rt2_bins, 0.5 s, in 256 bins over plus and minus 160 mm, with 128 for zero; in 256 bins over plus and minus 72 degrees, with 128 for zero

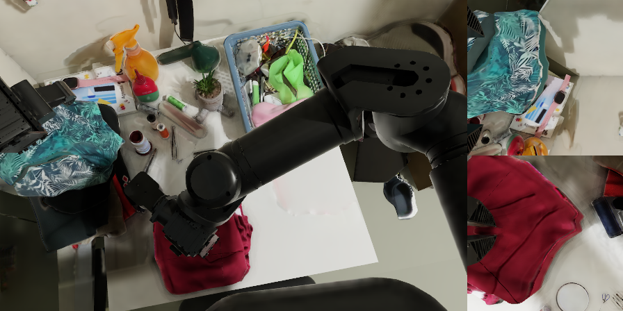R 235 90 72, 1 0 -100, 65 -76 1, 10. L 454 311 278, 38 21 -90, 49 -87 0, 94. Camera 157 29 820, 30 -6 -95, -18 -98 0

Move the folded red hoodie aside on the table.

0 129 127 121 128 128 128 255 128 128 128 128 128 128 0
